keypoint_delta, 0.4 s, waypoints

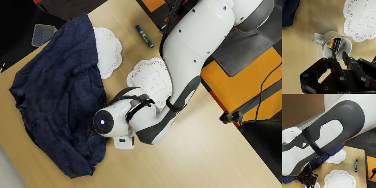R 2 1014 24, 31 95 1, 69 -23 69, 26. Camera 1129, 0 99 15, 100 0 0

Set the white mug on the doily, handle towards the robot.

R489476476471503480489507511
